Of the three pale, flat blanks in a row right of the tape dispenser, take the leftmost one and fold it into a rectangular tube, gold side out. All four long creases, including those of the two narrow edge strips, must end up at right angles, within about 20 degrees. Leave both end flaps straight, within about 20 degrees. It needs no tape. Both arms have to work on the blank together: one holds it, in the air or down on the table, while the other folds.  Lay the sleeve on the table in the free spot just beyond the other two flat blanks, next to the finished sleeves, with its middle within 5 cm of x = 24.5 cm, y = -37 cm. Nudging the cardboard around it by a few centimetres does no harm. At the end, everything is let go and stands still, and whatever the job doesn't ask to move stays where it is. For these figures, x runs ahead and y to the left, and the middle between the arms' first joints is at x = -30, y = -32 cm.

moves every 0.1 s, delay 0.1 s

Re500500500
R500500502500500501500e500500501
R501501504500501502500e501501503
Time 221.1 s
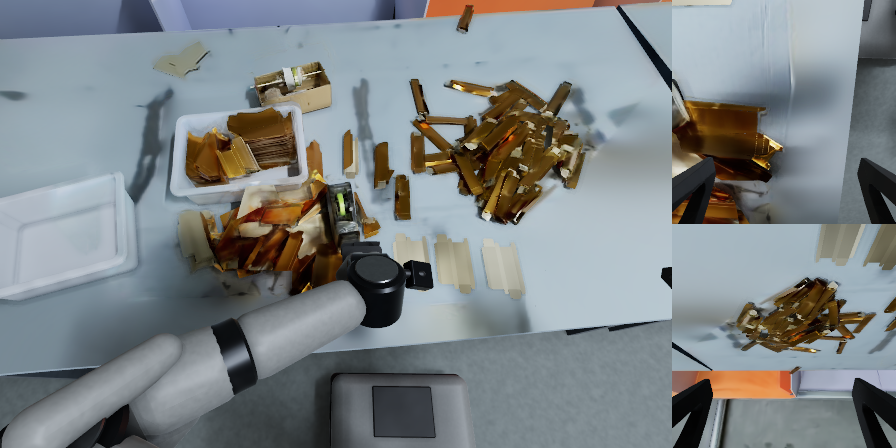C565 R622611281504581558400503503089e658604192 L512658288500600500500500400089e456570236

R501502507499502503500e501501504
R502500510500502504500e502501506
R502500512500502505500e502501507
R502500513500503506500e502502508
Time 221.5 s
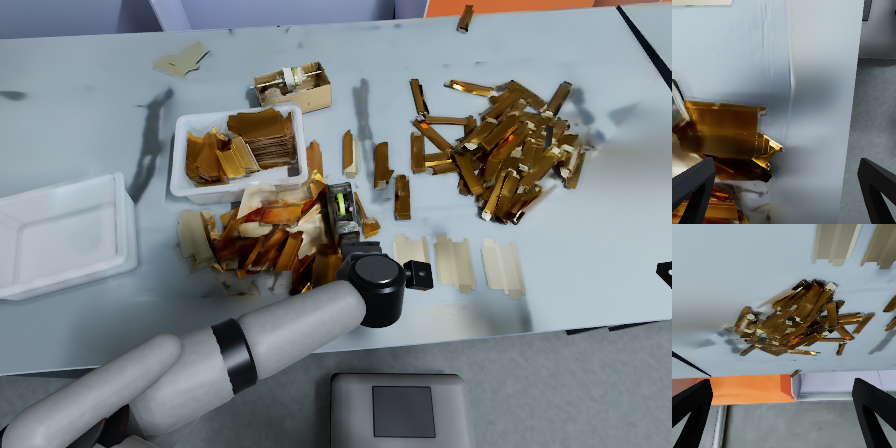C565 R622613284501582557400498504089e658605194 L512658288500600500500500400089e456570236

R503499515500503507500e502502510
R503499517500503508500e503502511
R503499519500504508500e503501512
R502500520499504509500e503501513
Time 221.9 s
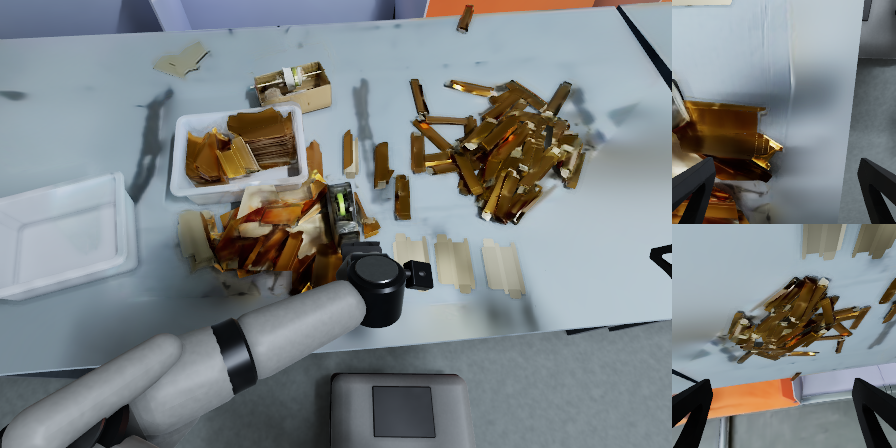C565 R623615290494583555401488508089e659606198 L512658288500600500500500400089e456570236

R501501522499503509500e503501514
R500501523499503509500e503501515
R498501523499504509500e502501515
R497501524499504509500e502500515
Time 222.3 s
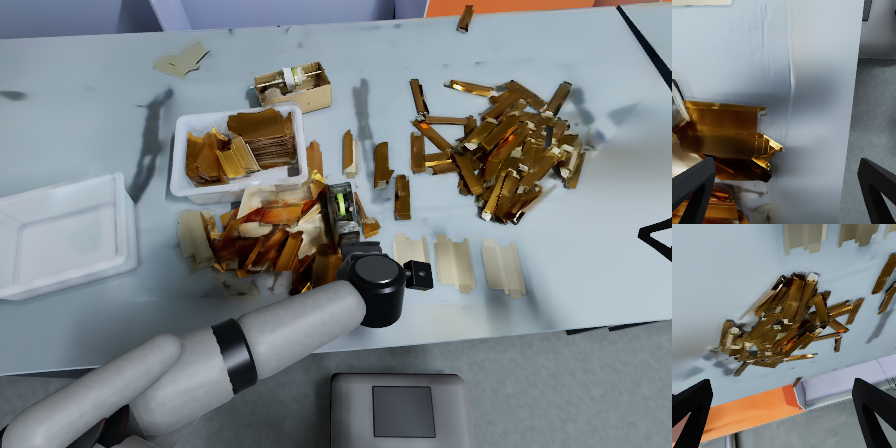C565 R622617298485584552404475513089e661606203 L512658288500600500500500400089e456570236

R495502524499503509500e502500516
R494503524499503509500e502499517
R492503524499502509500e501499517
R490504524498502509500e501498519
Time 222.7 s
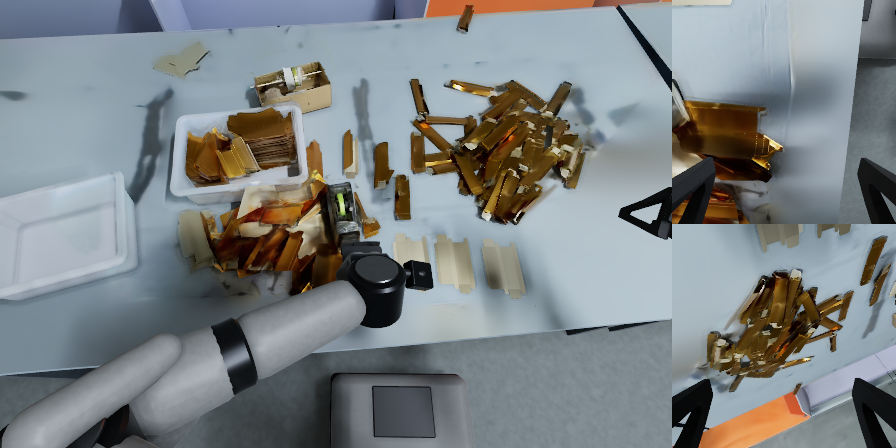C565 R619621307475584549408463517089e661606210 L512658288500600500500500400089e456570236

R487504524498502508500e501496519
R485504523499502507500e500495519
R482505521499501507500e500495518
R480507519498500506500e499494519
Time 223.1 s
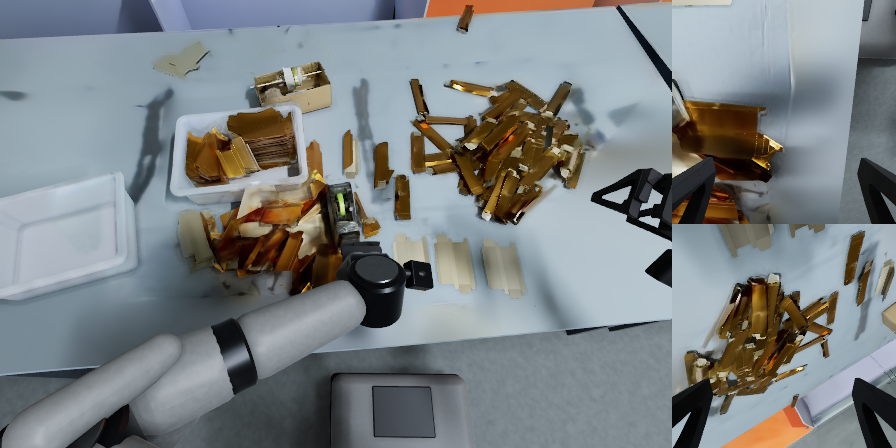C565 R612626315467582546413454520089e662605218 L512658288500600500500500400089e456570236

R479507517497500505500e498493519
R478506515498500505500e498491518
R477507513499500504500e498490517
R475510510498499502500e497490517
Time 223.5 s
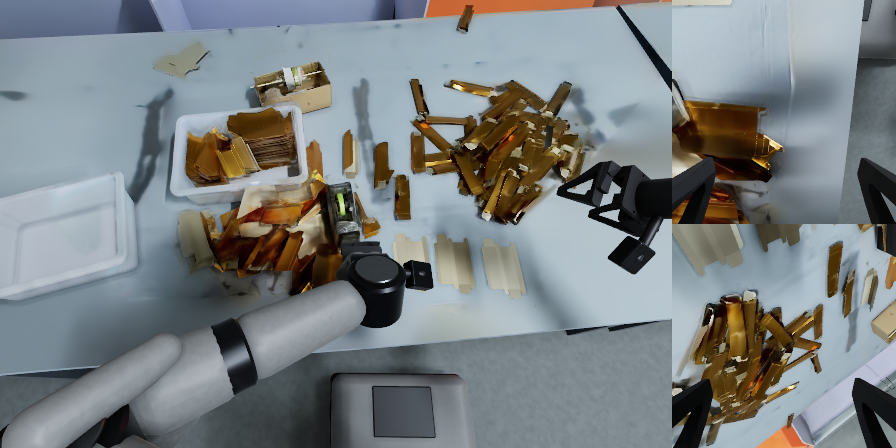C565 R603631319461582541416449521089e661602224 L512658288500600500500500400089e456570236

R474510507498498501500e496489517
R475509506499498501500e496488516
R476510503499498500500e496487514
R477512500499497499500e496488513
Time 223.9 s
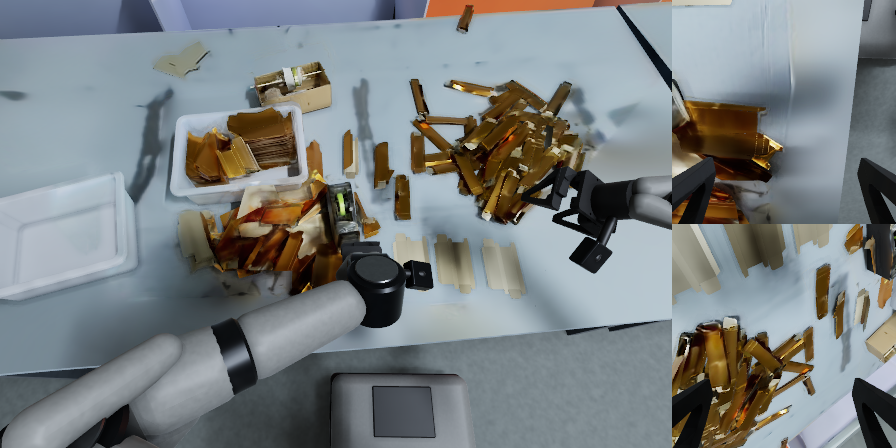C565 R590639320457584534417449521089e660598231 L512658288500600500500500400089e456570236

R477512497500497499500e495487512
R479512495500497498500e496486511
R481513492500496498500e495486510
R483513492500496497500e495486509
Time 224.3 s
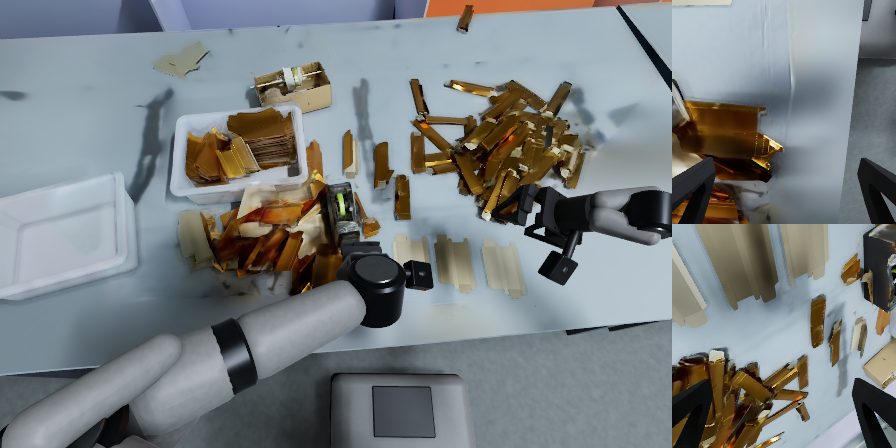C565 R580647315457585529414451516089e658593235 L512658288500600500500500400089e456570236

R486514490500497496500e495486508
R488513489501496496500e496486507
R491513488501496496500e496486506
R494513488501497496500e496487505
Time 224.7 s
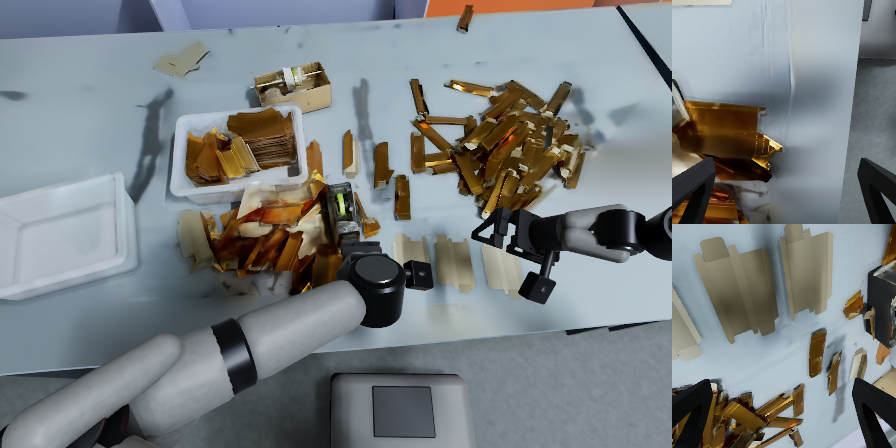C565 R574654308460588525411456512089e656588238 L512658288500600500500500400089e456570236

R495512488501496496500e496488504
R496511488502496496500e496488504
R498511490502497497500e497489503
R500510490501497497500e497490502
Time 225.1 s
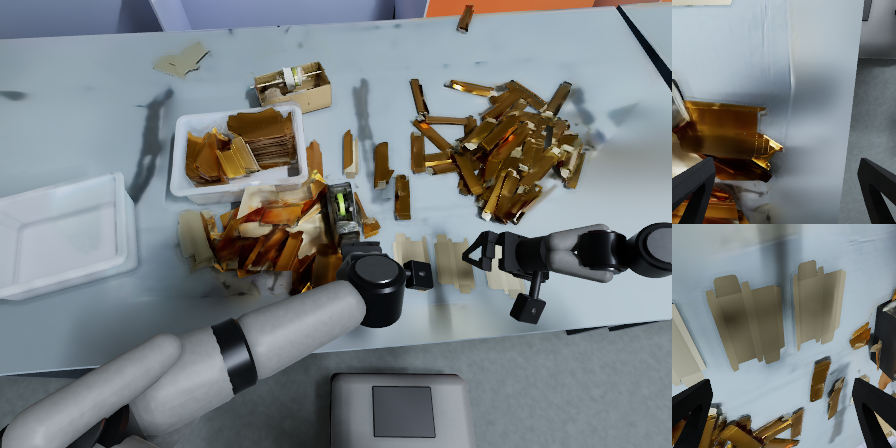C565 R572660301462590522408460506089e655584239 L512658288500600500500500400089e456570236

R502509492501498496500e497491502
R501507493502498497500e498492501
R501505494502498498500e498493501
R502504496e499494501
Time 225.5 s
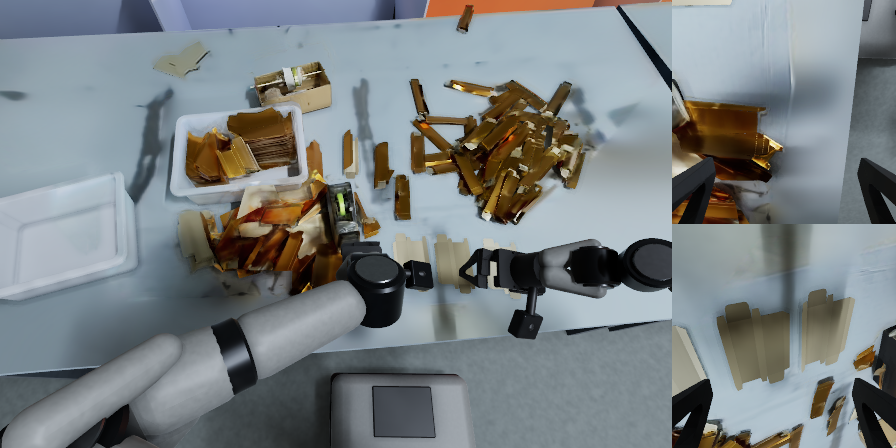C565 R572664296465591521407464502089e654581240 L512658288500600500500500400089e456570236

R503503499501499498500e499496501
R502501501e499497501
R502500502e499498501
R502500502
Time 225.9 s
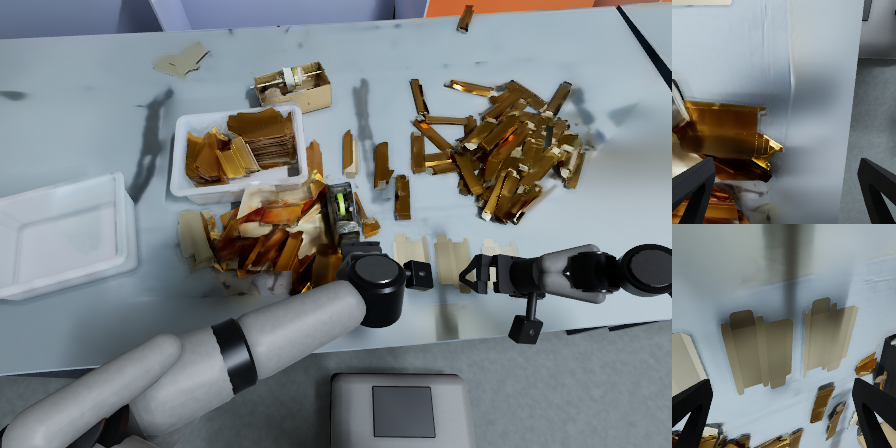C565 R572665295466592521406465501089e653580240 L512658288500600500500500400089e456570236

R502500502
R502500502
R501500502
R501501502
R500500501
hold
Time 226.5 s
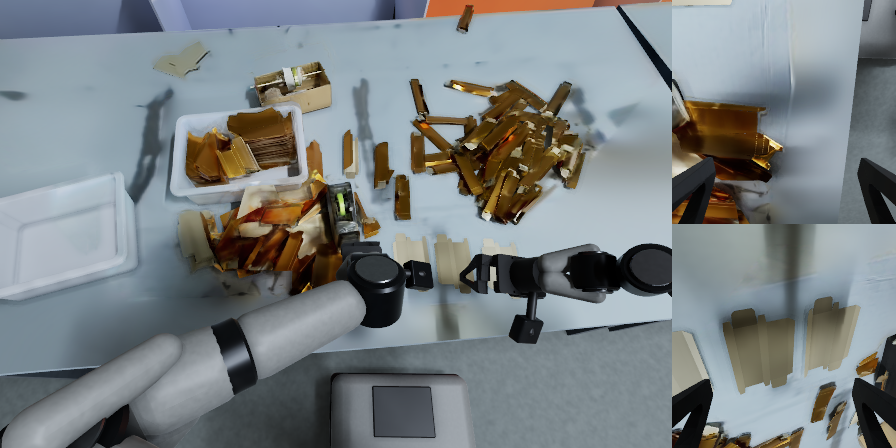C565 R572665295466592521406465501089e653580240 L512658288500600500500500400089e457571237

hold
R499502501 L507503513497500500492
R497504503500500501500 L514505525495500500492
R496505504 L519505531495500500500
R494506504500500503491 L521504530495501500492
R492508504500500503491 L521504531494500500492
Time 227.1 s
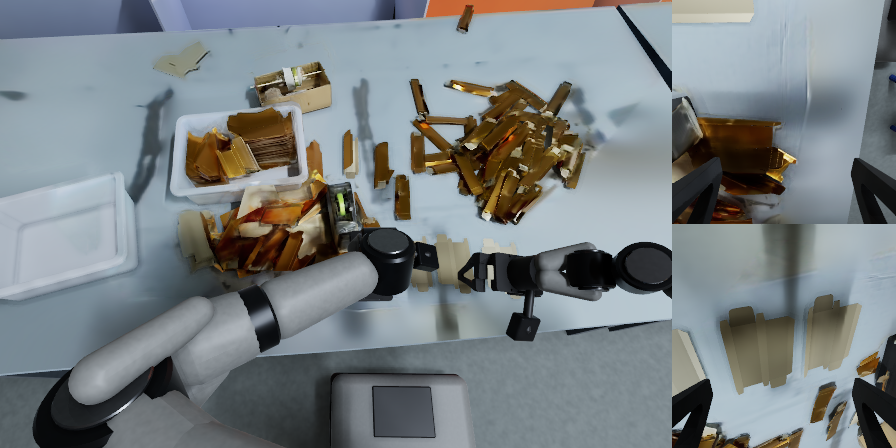C565 R571667297465591521407464501085e652581241 L518661298500600492501492400077e462577247

R493508505500500503500 L521504531495501499500
R492508506500500503494 L521503531495501499491
R491509507499500503494 L521504530494501499491
R491510505499500503500 L521504531495501499495
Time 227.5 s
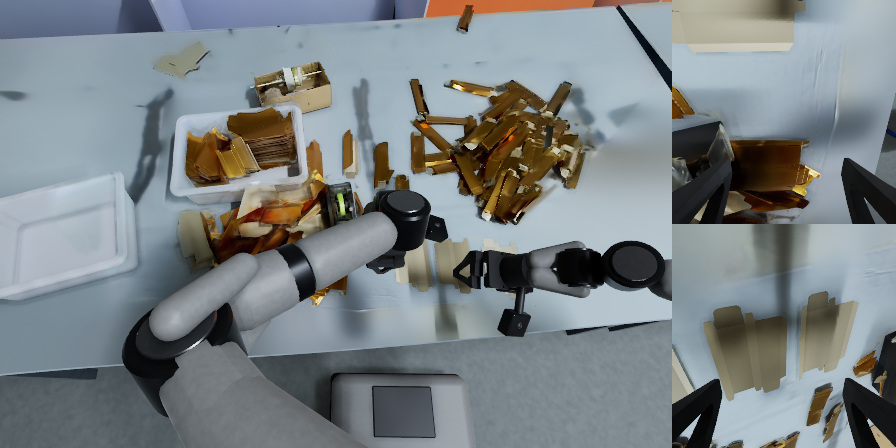C565 R569670300463590522408461501074e651585244 L524663310500599483502483401063e472582258

R489510505499499504491 L522504530495502499492
R490511506500499504491 L522504530494501500492e536503525
R490511506500499503500 L522503529494501500500e539501524
R487513507499499504491 L524512518494502499490
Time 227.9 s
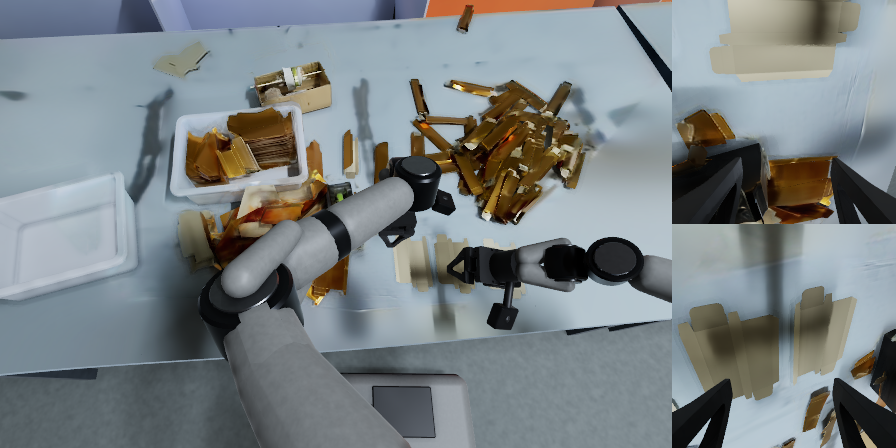C565 R566673303459589522409458500064e649590246 L530666321500597476502476403055e483586266

R484515510499499505491 L525525506494502499490
R488511506499500504500 L516521499496501499494
R488510503499500504491 L514520497495501499490
R489511506500499504491 L513520500495501500490e524505508
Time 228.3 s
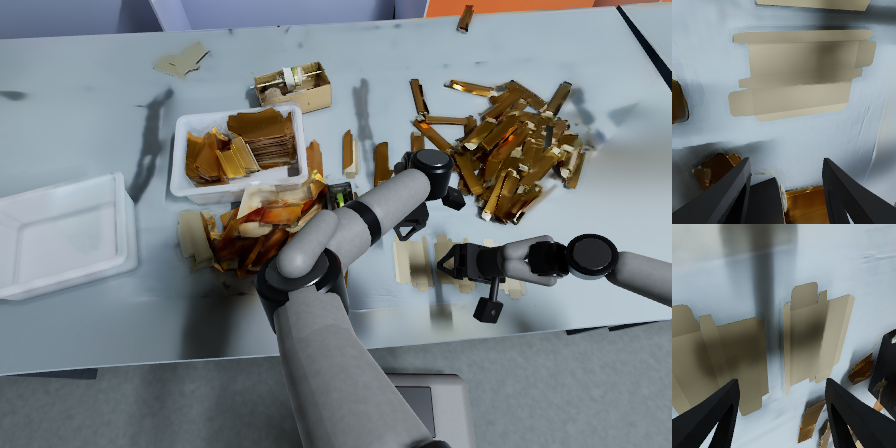C565 R561678306454586521412453500050e645596249 L537674325500595469501469405039e495590271

R489512507500499504495 L515519502496500500495e527503508
R492507502 L513510500
R493506502499500502489 L510508502
R494506504499500502489 L506511502
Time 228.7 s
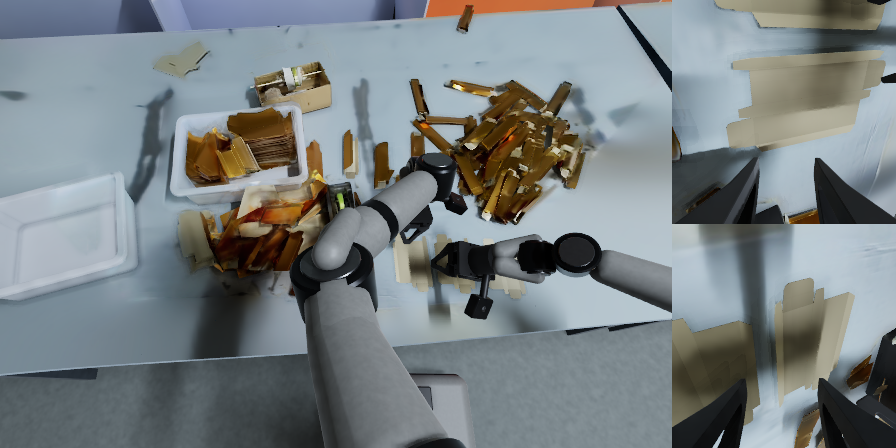C565 R558682309451585521413450499040e643600251 L541679325500594465501465406034e502592273

R493507503499500502495 L505511502
R494506501 L506511500
R495505501500499502500 L504508501
R496503502 L503506502e507497502
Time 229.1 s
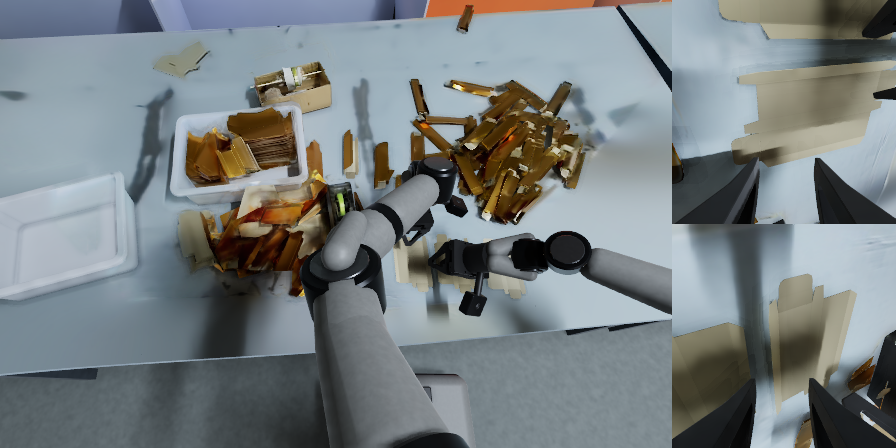C565 R556684311450584521414449499033e641602252 L543683325500594465502465406034e504594273

R497504501 L503506502e508496502
R496503500499500502500 L503505501
R496504500 L505503502
R497504500 L504504502
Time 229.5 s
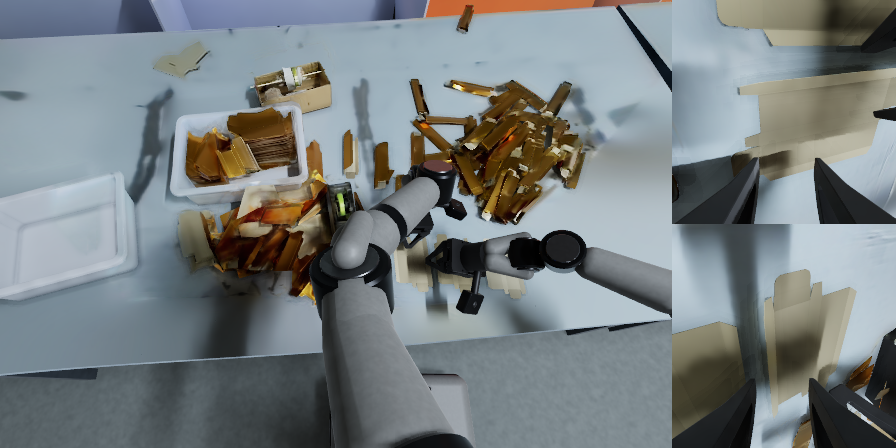C565 R555685312449583521415447499033e640603252 L543685324500594465502465406034e506594274

R498502500 L502503502
L501501502
hold
hold
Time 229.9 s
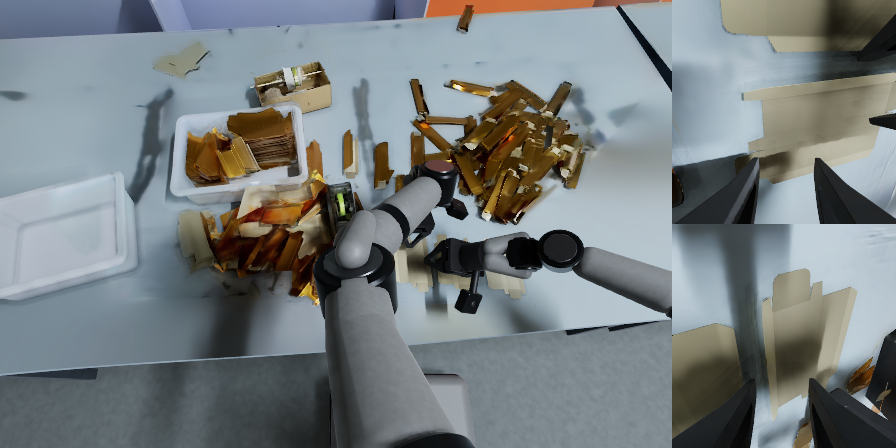C565 R555685312448583521415447499033e639604253 L544685325500594465501465406034e507594274

hold
hold
hold
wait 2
R499504498500500500491 L500505497500500500478
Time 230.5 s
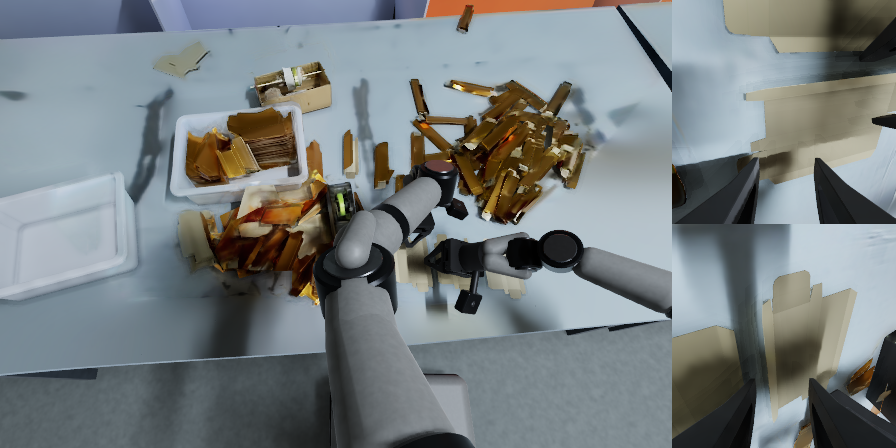C565 R555685312448583521415447499033e639604252 L544686325500594466501466406034e507594274

R499507497500500500491 L500508493500500500478
R499506497500500501495 L499508493500499500489
R500506499500500500494 L499507495500499500490
R500506500500500500494 L495508498500499501490
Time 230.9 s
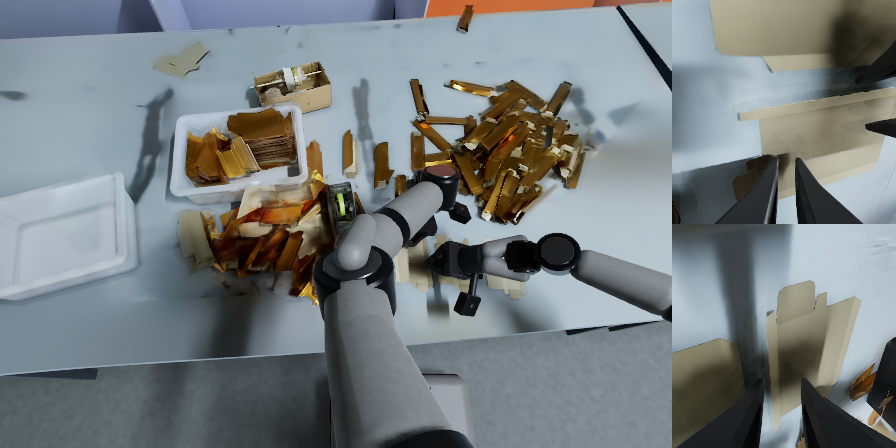C565 R555687311448583520415447499021e639605252 L546688324501594467500467406002e507595273

R500504500 L495507498
R499502499 L496506499
R499502500 L497505500
R498502499 L498505500
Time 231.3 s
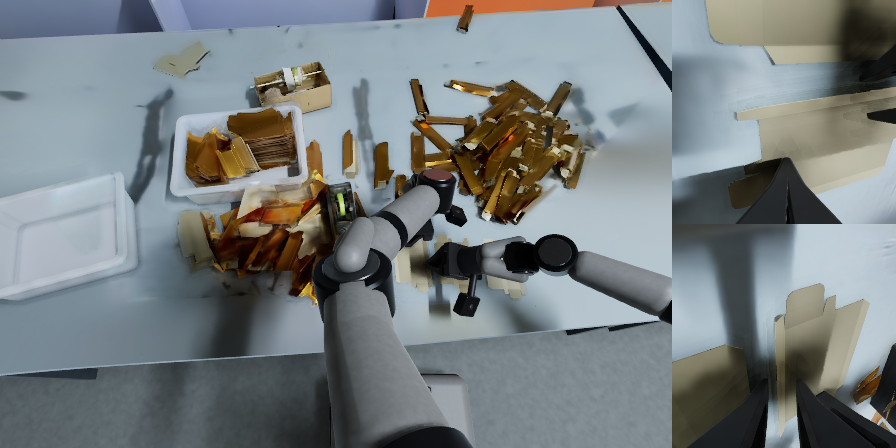C565 R555689311447583520416447499018e638606252 L544690324500594467501467406000e507596273

R498502499500500500492 L497505499
R496503499500500500492 L497505497
R496503499500500500494 L497504497
R498502500 L498504497
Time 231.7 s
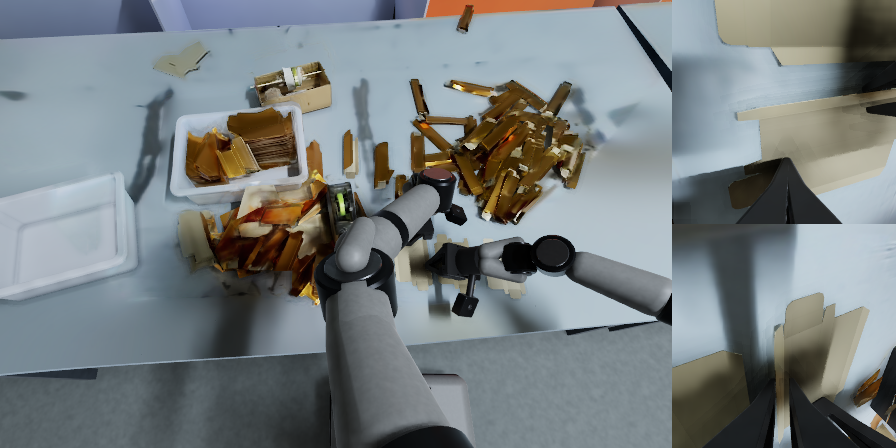C565 R554689311447583520415447498007e638606253 L544690324500594467501467406000e507596273

R497502499500501500493 L499504497e503498501
R497501499 L498504497
R497500500 L497504498
R497500500 L498504498
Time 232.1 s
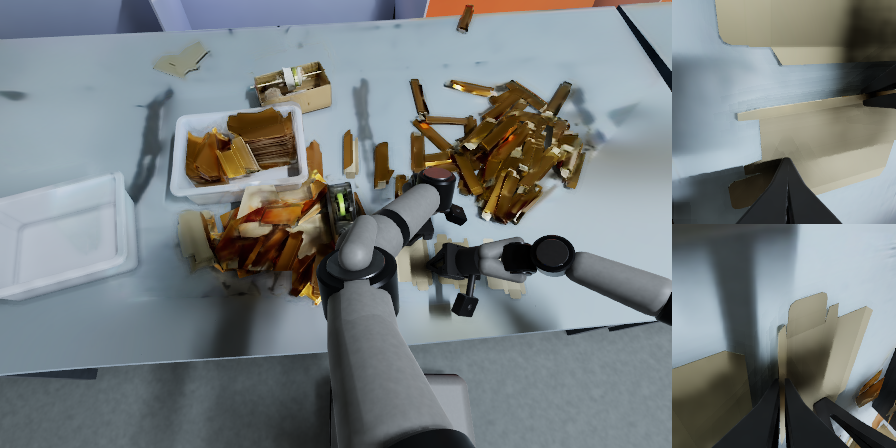C565 R554690311448583520415447499003e638607253 L544690324501594467501467406000e508596273

R497500499 L498504498
R497500499 L497504497
R497500500 L498504497
R497500500 L498504497
R497500499 L498504497
R497500500 L498504497
R498501500 L498504497
R497500500 L497504497
R497500499 L498504497
R497500499 L498504497
R497500500 L498504497
R498500500 L498504497
R497500500 L498504497
R497500500 L498504497
R497498500500500494498 L498503497
R496496499500500488498 L498502497
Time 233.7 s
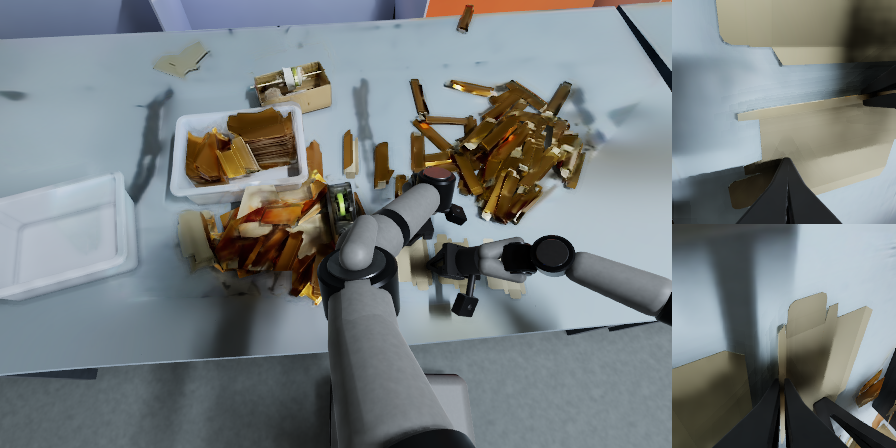C565 R554690311449583520415448499003e638606253 L544690324501594467501467406000e508596273

R496494499500500484498 L498502497
R496491500501501484498 L499502497
R495490500501500483498 L499502497
R494489500500500483498 L498502497
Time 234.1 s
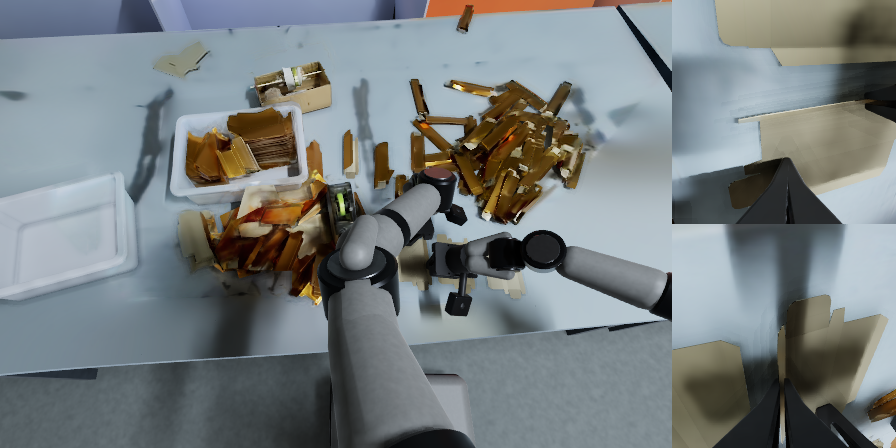C565 R554688311472594521404472499003e634604257 L545690324500594467501467406000e508595273

R492489500500500483498 L498502498
R490490500501500485498 L498502498
R491493500501500491498 L499502497
R490494499500500493498 L499502497
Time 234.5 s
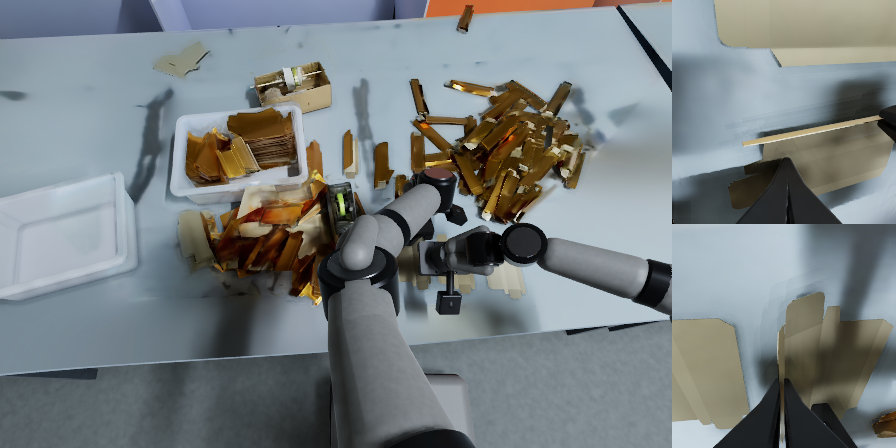C565 R553686311493597521400493499002e628602261 L544690324500595467501467405000e508595273

R491495499500500492499 L500502498
R490494499500499490499 L500502498
R491494499500500495499 L500502497
R490494499500500495499 L499502497
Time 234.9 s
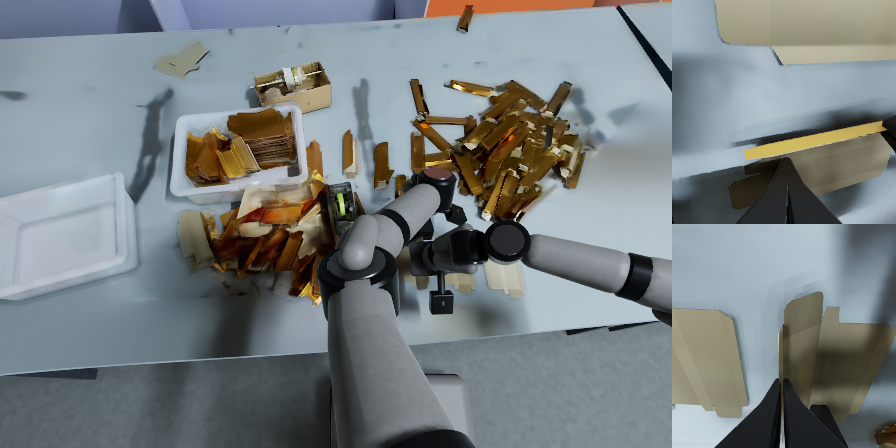C565 R551685311505598521400505499001e624602264 L544690324500595468501468405000e508595273

R492496499500500492500 L500502497
R491495499500500493500 L500502497
R492496499 L500502497
R494497499 L500502497
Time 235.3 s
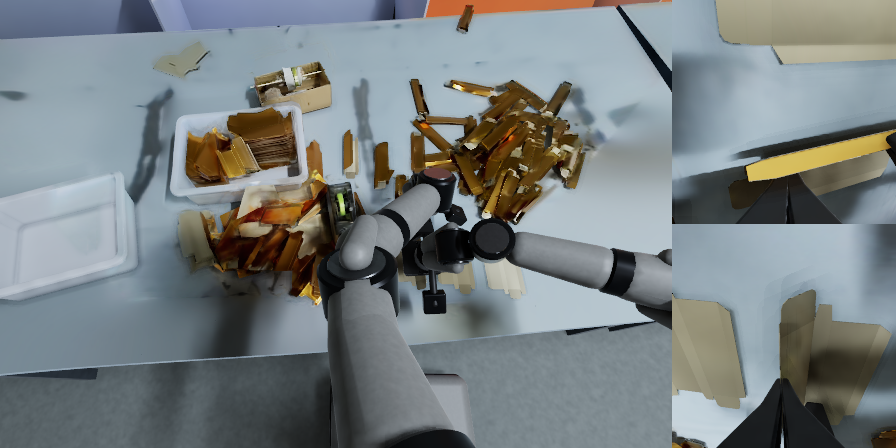C565 R550684311514597521401514499000e620602266 L544690324500595468501468405000e508595273

R496499499 L500502497
R496499499 L500502497
R496499499 L500502497
R496499499 L500502497
R497499499 L500502497
R497499499 L500502497
R497499499 L500502497
R497499499 L500501497
R496499499 L500502497
R497499499 L500502497
R497499499 L500502497
R495498499 L500502497
R493497500 L500501497
R493497500 L500502497
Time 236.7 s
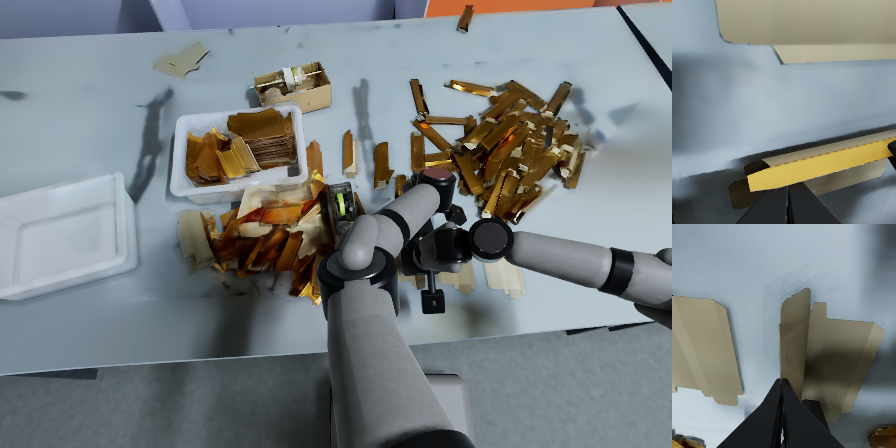C565 R550684311514597521401515499000e619601266 L544690324500595468501468405000e508595273

R494497499 L500502497
R495498499 L501502497
R495498499 L501502497
R495498499 L501501497
R494498499 L500502497
R495498499 L500502497
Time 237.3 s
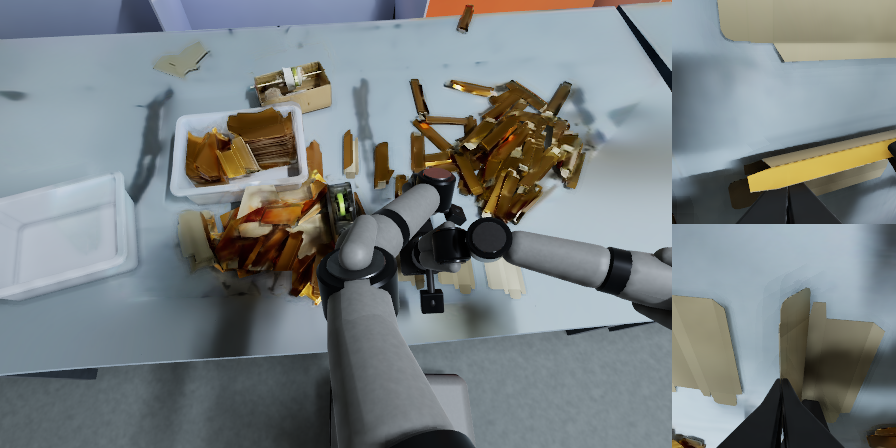C565 R549684311514597521401515500000e619601266 L544690324500595468501468405000e508595273

R495498499 L500501497
R495498499 L501501497
R496498499 L501502497
R496498499 L501502497
R496498499 L501501497
R497498500 L501501497
R497499500 L500502497
R498499499 L500502497
R498499500 L500501497
R498499500 L501501497
R498499499 L501501497
R498499500 L501502497
L501502497
L501501497
L501501497
L501502497
L501502497
R497498500 L501501497
R495497500 L501501497
R495497500 L500502497
R496498500 L501502497
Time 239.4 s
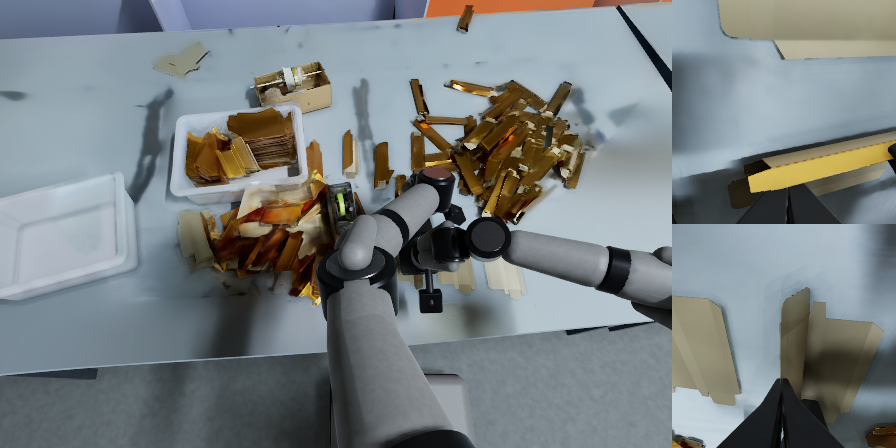C565 R549684311514597521401514500000e618601266 L543690324500595468501468405000e507595273

R497498500 L501502497
R497498500 L501502497
R497498500 L501502497
R497498500 L501502497
R497498500 L501501497
R498498500 L501502497
R498498500 L501502497
R498498500 L501502497
R498498500 L501502497
R498498500 L502502497
R498498500 L501502497
R498498500 L502502497
L502501497
L502502497
L502502497
L502502497
L502502497
L502501497499500493500
L502501497499500487500
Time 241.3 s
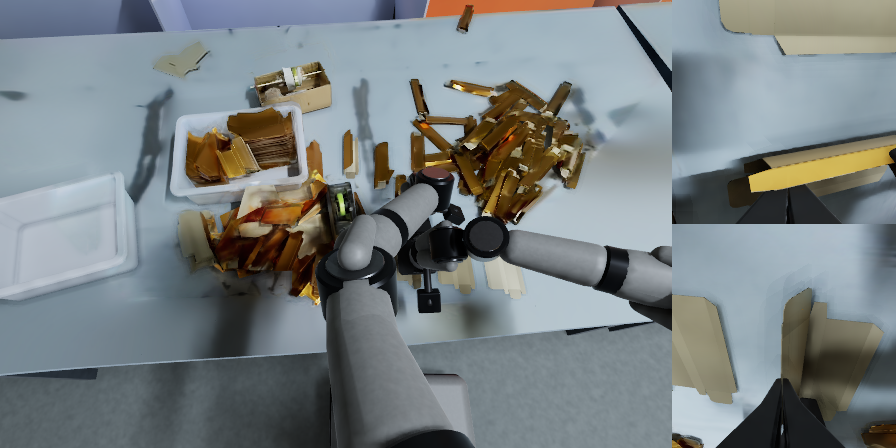C565 R548683311514597521401514500001e618601266 L543690324502595467501467405000e505596273

L503501497499500484500
R503502500 L502502498500500485500
R504503500 L502502498500500491500
R505503500 L502502498
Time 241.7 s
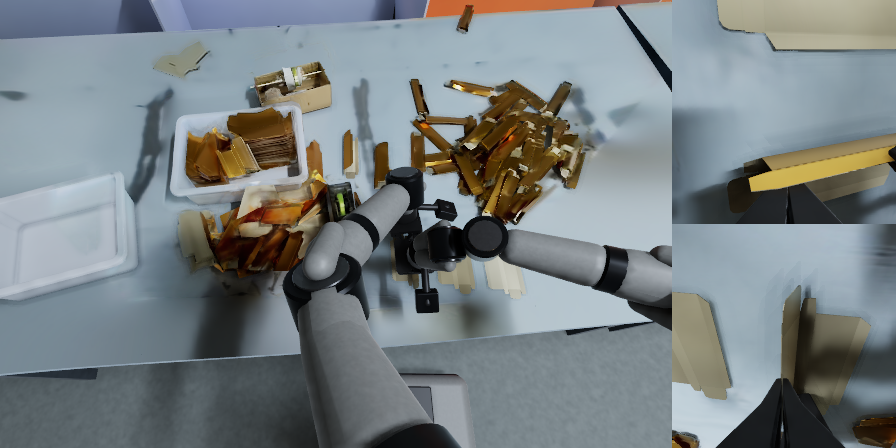C565 R546682311513597521401513499001e618601267 L543690324520592467496467406000e498597271

R506504500 L502502498
R506503500 L502502498
R505503500 L502502499
R505503501 L502501499
R505502501 L502501498
R504502501 L502501499
R503502501 L502501498
R502501500 L502501498
L502501499
L502501499
L502501499
L502501499
R501500500 L503501498
R502501500 L503501498
R502501500 L500495500
L499489501
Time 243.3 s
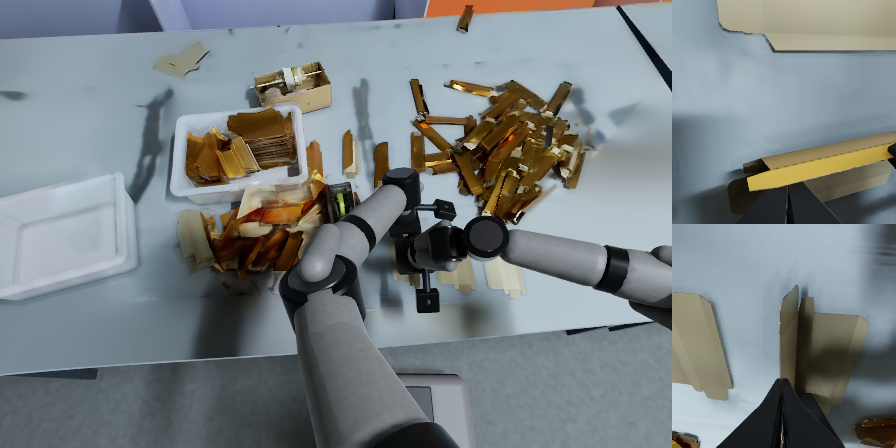C565 R547682311513597521401513499001e618601266 L543690324520592467495467406000e498597271

R503501500 L495478507500502505500
R503501500 L491468515500503510500
R505503500500500501500 L492462522504502512500
R506503500 L498464521506501511500
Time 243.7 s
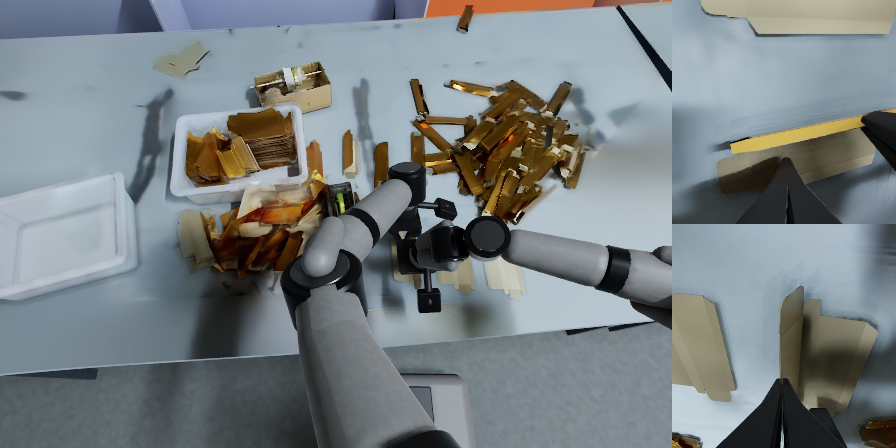C565 R548683312512597521401513500001e619601266 L540683326510594466496466406000e499592272

R506503500500499501500 L500471515505500510500
R504502500 L501476512504500508500
R504505500500499502500 L501484508502501504500
R505507500500500503500 L501489506
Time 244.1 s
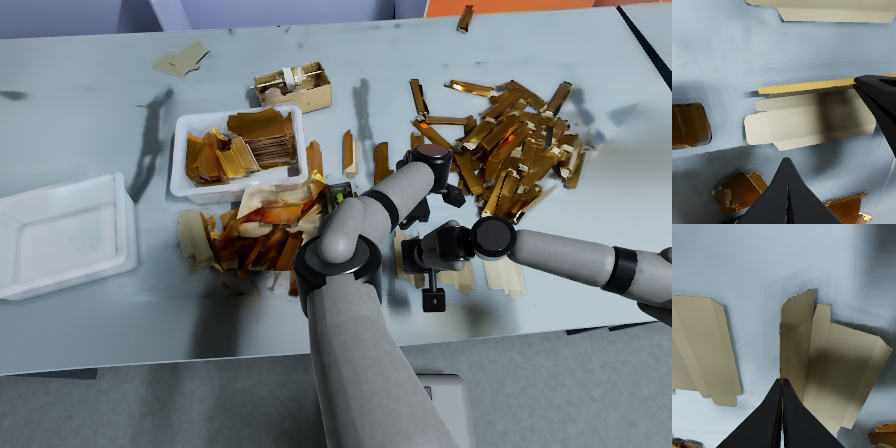C565 R550684312510597521401511499001e620601265 L540676329500595470499470405000e502587274

R505506499 L500492505
R504506498 L500493505
R501506499501499501500 L500493505
R501506499 L500493505
